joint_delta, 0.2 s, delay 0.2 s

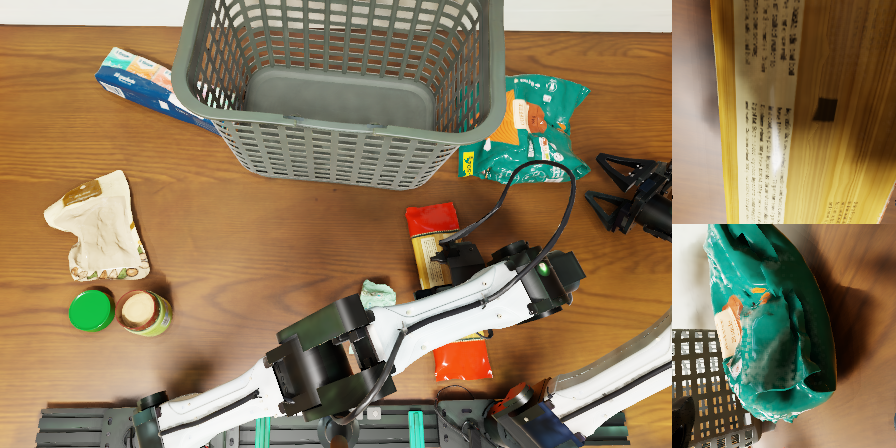R joints -49 131 82 -33 -70 7, 395 -459 60, 73 59 -35, -24 -25 -94, 98. L joints -71 144 127 -79 -2 -79, 167 -185 40, 2 9 -100, 15 -98 -9, 107. Camera 61 29 788, 33 -4 -94, -2 -100 3

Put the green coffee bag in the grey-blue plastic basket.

R500497482509501519499 L468362346658370657501
